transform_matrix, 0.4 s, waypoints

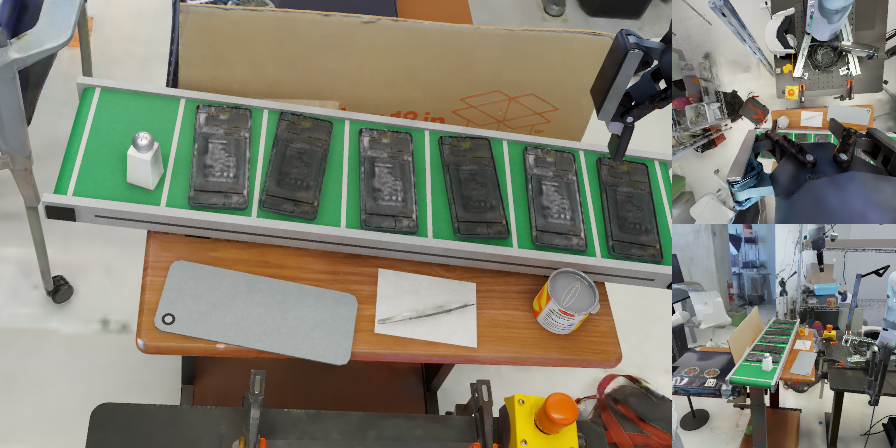R 373 -175 426, -22 -8 -97, 11 99 -10, 88. Camera 1 200 893, 54 -18 -82, -9 -98 15
matrix: -0.970 0.110 -0.216 0.373 0.130 0.988 -0.079 -0.175 0.204 -0.105 -0.973 0.426; gripper: 0.088

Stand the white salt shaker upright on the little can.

matrix: -0.970 0.110 -0.216 0.408 0.130 0.988 -0.079 -0.128 0.204 -0.105 -0.973 0.396
